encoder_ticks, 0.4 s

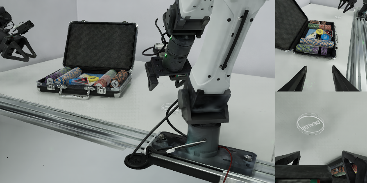R joints 37 64 29 -21 -4 -8, 212 -226 79, 40 39 -83, -71 70 -2, 80. L joints 8 51 23 -37 52 60, 187 293 113, 34 -75 -57, -91 -42 0, 62. Camera -497 -514 318, 84 44 -32, 47 -88 1
2468,2775,2377,1808,2003,1959,80,2133,2629,2306,1628,2639,2727,62

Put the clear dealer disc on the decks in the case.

2341,2739,2317,1826,1897,1821,81,2133,2629,2306,1628,2639,2727,62
